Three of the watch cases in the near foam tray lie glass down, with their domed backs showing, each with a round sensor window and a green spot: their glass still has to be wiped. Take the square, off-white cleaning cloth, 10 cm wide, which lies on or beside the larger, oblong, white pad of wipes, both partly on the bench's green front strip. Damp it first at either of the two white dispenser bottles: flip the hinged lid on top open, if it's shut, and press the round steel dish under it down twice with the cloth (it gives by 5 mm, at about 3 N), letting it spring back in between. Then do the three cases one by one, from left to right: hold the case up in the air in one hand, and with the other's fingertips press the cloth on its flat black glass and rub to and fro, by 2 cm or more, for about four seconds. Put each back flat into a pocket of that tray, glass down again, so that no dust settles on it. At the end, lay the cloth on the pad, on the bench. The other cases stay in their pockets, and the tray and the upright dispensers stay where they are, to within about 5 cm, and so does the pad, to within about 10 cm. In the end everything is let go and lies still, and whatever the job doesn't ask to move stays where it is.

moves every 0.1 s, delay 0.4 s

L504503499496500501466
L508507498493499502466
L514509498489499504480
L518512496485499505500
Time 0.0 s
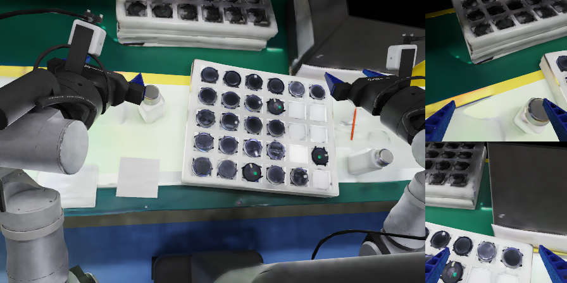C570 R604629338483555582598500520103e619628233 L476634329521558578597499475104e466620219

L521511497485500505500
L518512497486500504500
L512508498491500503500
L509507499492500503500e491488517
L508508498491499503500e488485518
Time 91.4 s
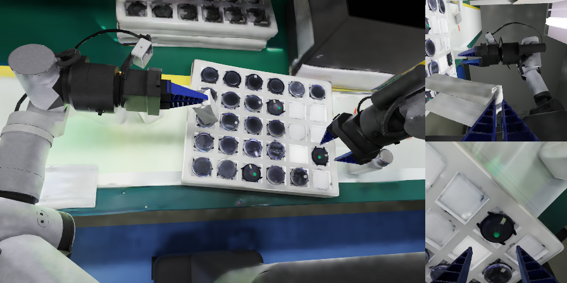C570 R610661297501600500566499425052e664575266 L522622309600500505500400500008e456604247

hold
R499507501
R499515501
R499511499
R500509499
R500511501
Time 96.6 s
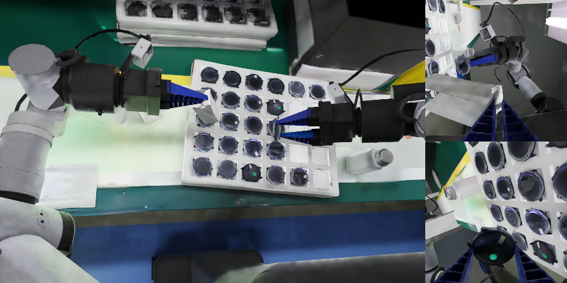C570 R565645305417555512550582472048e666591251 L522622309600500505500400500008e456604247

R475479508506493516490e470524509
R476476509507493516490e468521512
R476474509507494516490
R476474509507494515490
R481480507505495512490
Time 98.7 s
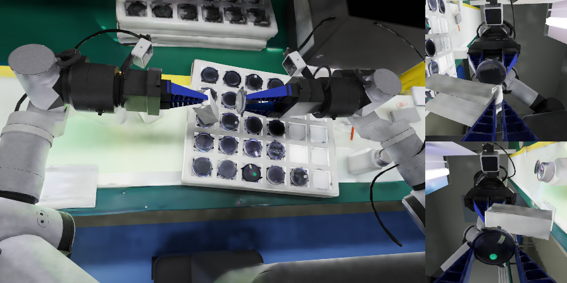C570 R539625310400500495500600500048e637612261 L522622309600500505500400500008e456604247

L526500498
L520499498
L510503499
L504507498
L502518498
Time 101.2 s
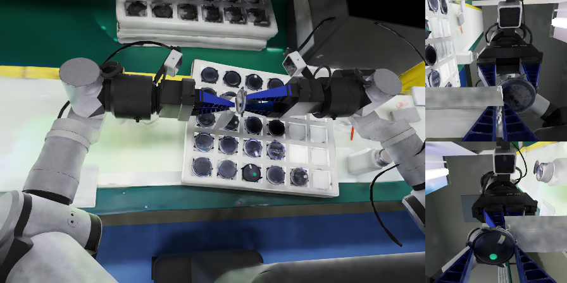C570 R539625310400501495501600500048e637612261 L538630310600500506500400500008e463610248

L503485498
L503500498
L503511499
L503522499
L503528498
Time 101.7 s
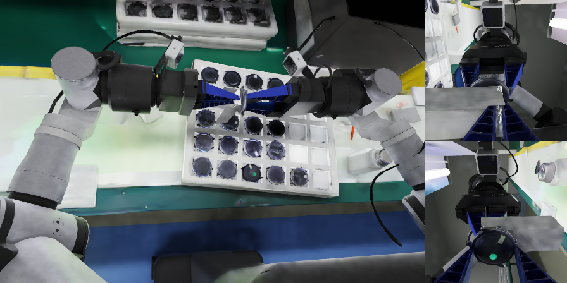C570 R539625310400500495500600500048e637612261 L538621310600501506501400501008e460609247

L503521498
L503513498
L503498499
L503487498
L503476498e495500494
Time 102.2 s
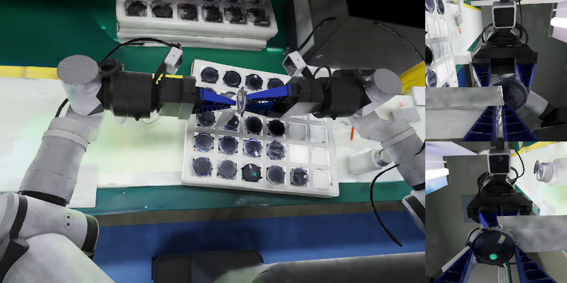C570 R539625310400501495501600500048e637612261 L538629310600500506500400500008e462610247

L503470498e495500494
L503476499
R499502499 L503485499
R499502499 L503500499
R500502499 L503511499
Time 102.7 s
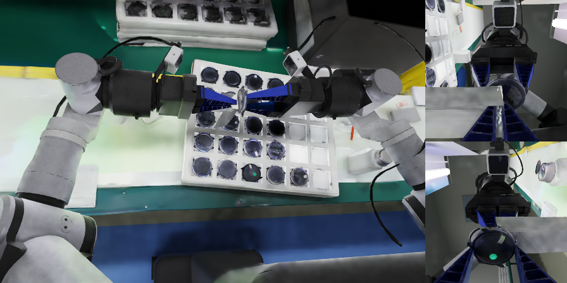C570 R539625310400500495500600500048e637612261 L538625310600501506501400501008e462610247

L503521499
L503528498
L503521498
L503513498
L503498498
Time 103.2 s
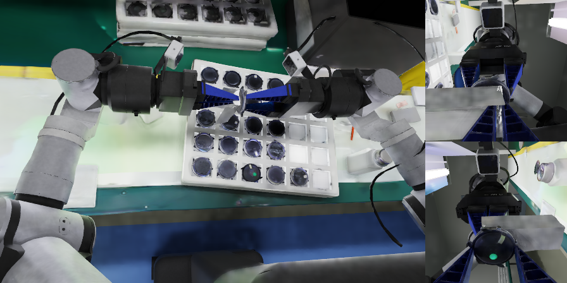C570 R539625310400501495501600500048e637612261 L538623310600500506500400499008e462610246

L503487498
L503476498
R500502500 L503470499
R500502500 L503477499
R500503500 L503485498
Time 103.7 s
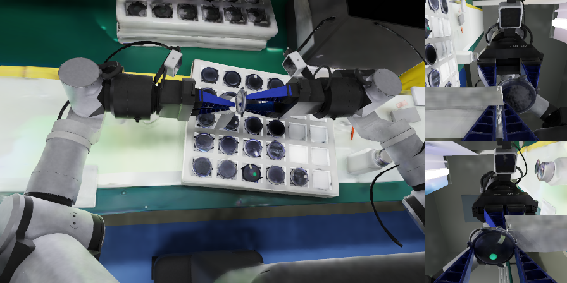C570 R539625310400500494500600500048e637612261 L538629310600501506501400501008e464611247

R500503500 L503492498
R500502500 L503495499
R500502500 L503496499
R500502500 L503496499
R500502500 L503497499
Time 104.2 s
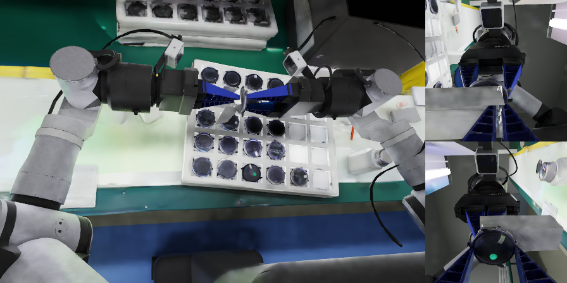C570 R539624310400500495500600500048e637612261 L538620310600501506501400500008e460609246

R500502500 L503497499
R500502500 L503497499
R500502500 L503497499
R500502500 L503497499
R500502500 L503497499
R500502500 L502497499
R500502500 L502497499
R500502500 L503497499
R500502500 L503497499
R500502500 L502497499
R500502500 L502498499
R500502500 L502498499
R500502500 L502497499
R500502500 L502498499
R500502500 L502498499
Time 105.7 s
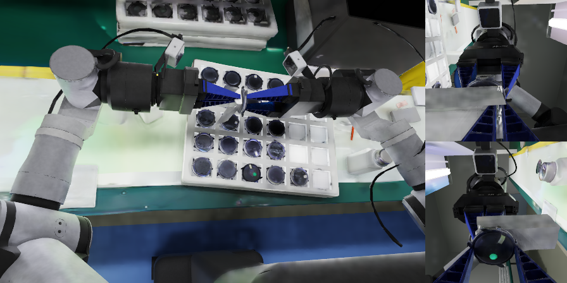C570 R539624310400500495500600500048e637612261 L538620310600501506501400500008e460609246

R500502500 L502498499
R500502500 L502498499
R500502500 L502498499
R500502500 L502498499
R500502500 L502498499
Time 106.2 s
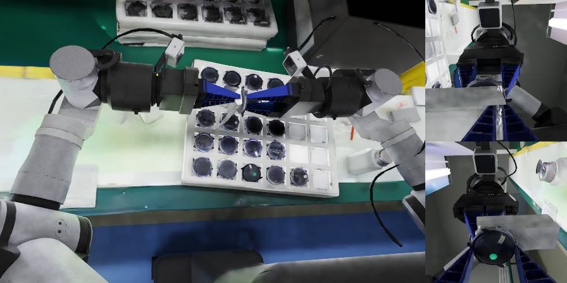C570 R539624310400500495500600500048e637612261 L538620310600501506501400500008e460609246

R500502500 L502498499
R500502500 L502498499
R500502500 L502498499
R506505499498502496490 L491498499
R512508498497503493490 L479498498
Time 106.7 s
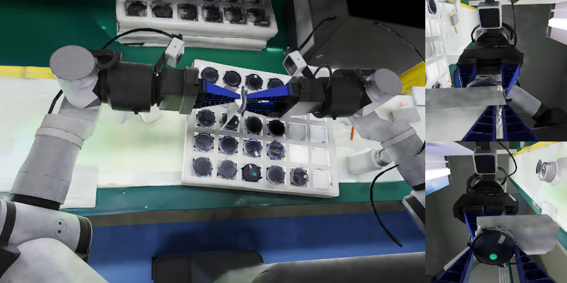C570 R539624310400500495500600500048e637612260 L538620310600501506501400500008e460609246

R518510497496505490490 L468502499500499502492
R519510497495506489490 L464504498499499504492
R518509495496505490490 L464505497499499505492
R521511495496505488490 L466508493500499510492
R525512495495506486490 L467512488500499514492
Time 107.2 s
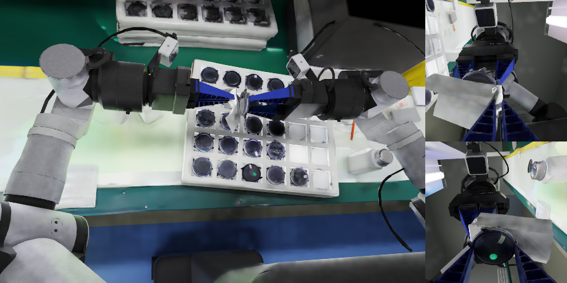C570 R542626310400507498507600496048e642611259 L533619309600500505500400500008e459608245

R518508496497504491490 L479508491500500510492
R517508495496504490490 L484509490500500512492
R524513496493507486490 L480512486499500516492
R528513495494507484490e523476491 L477513484500500518492
R528513493494507484490 L478513484500500518492
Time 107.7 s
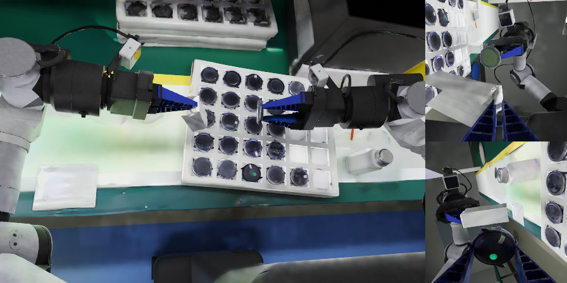C570 R552632308404528506527595487048e655604253 L516622305599515506515401501008e449600240

R528511495494507485490 L478512484500500518492
R528513494494507485490 L477513484500500518492
R527512494494507484490 L477513483500500518492
R527511494494507484490 L477513483500500518492
R527511495494507484490 L478513484500501518492e491480487
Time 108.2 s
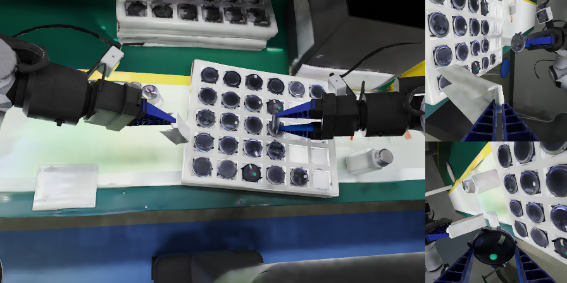C570 R566639305417555513550581469048e666591251 L505629297588547505547412503008e440589232

R527512494494506484490 L478512484499500518492e493481488
R527511495494506484490 L478511483500500518492
R528511495494507484490 L477512483500501518492
R528511495494507485490 L477512483499501517492
R528512495493507485490 L477512484500500518492
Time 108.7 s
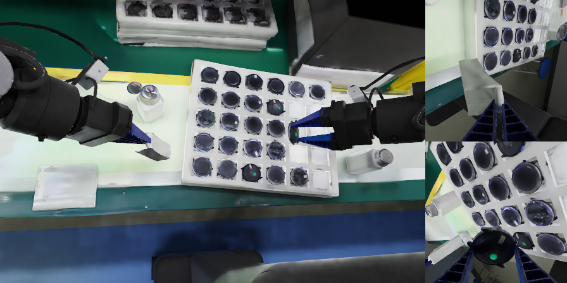C570 R579646302439578515565559453048e671579252 L493636288568573504573432505008e434577225

R528512496493507484490 L477512484500500518492
R527511496494507484490 L478512483500501517492
R527511496494507485490 L478512483500501518492
R527511495494507485490e492508510 L478511483499501518492
R528513496493507484490e491511511 L479511483499501517492
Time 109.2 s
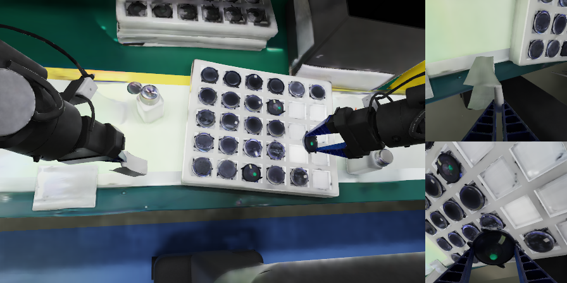C570 R592652299464593511571535439048e671574255 L482642280543590503590456506008e432565221

R526513496493507485490 L479512482499500517492
R516508499497504491490 L488507488499500510492
R507512501499502497490 L493504493499501506492
R505517501499502498490 L491504495500501507492
R505516500 L494504494500501505492
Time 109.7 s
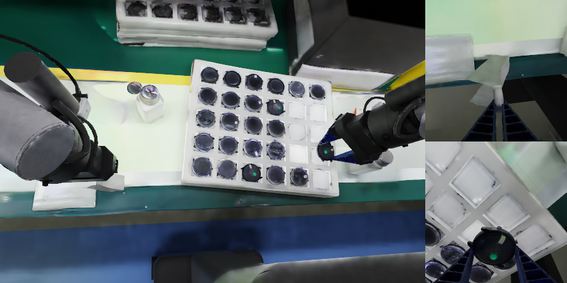C570 R606659296493600502569506428048e667577261 L471648272512599501599488506008e432555221

R503512501 L497502497
R503511501 L498501498
R502510500 L498500499
R503509501
R502505501
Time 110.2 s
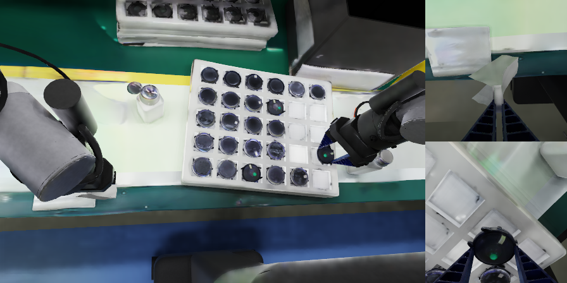C570 R609666296499600500567500425048e664581263 L467650268501600500600499505008e432554222

R503504501
R502505501
R502504501
R502504501
R503505501
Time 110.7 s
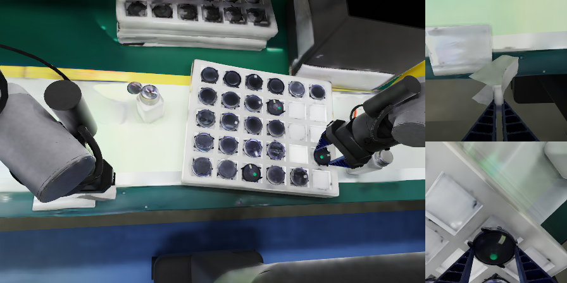C570 R609670296499600500567500425048e664583262 L467650268500600500600500505008e432554222

R503505501
R502504501
R502502501
R502501501
R502501501
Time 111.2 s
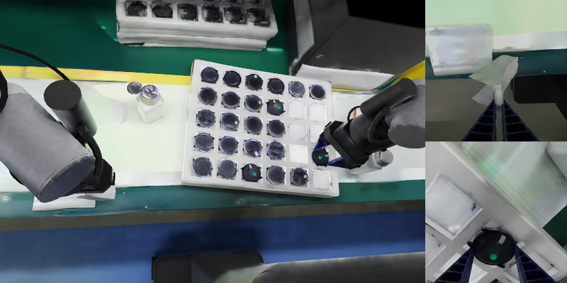C570 R610672296499600500566500425048e663584262 L467650268500600500600500505008e432554222

R502501501
R502501501
R502501501
R502501501
R502501501
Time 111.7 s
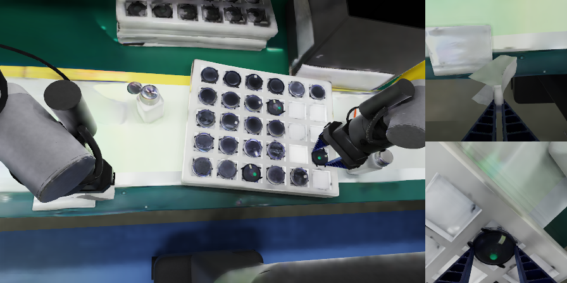C570 R609672296499600500567500425048e663584262 L467650268500600500600500505008e432554222

R502500501
R502500501
R502501501
R502501501
R502500501
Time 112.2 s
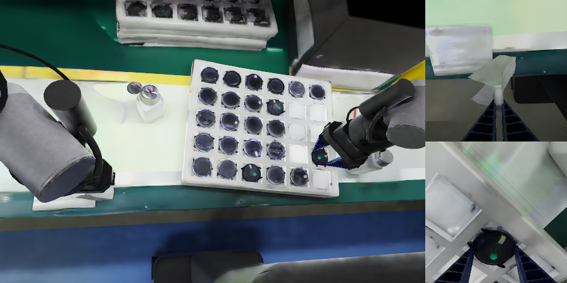C570 R609672296499600500567500425048e663584262 L467650268500600500600500505008e432554222

R502500501
R502500501
R502501501
R502501501
R502500501
